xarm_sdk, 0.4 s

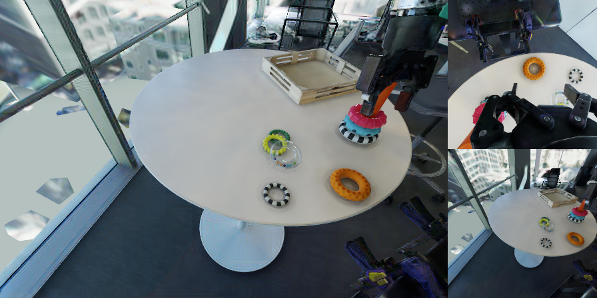R 427 50 184, -29 16 -94, 20 98 10, 88. Camera 276 493 443, 60 -33 -73, -48 -88 1
arm.set_servo_cartesian([426.9, 49.9, 183.7, 173.7, -18.5, 170.7])
arm.set_gripper_position(850)

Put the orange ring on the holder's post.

arm.set_servo_cartesian([433.6, 65.3, 118.2, 178.2, -32.3, 170.4])
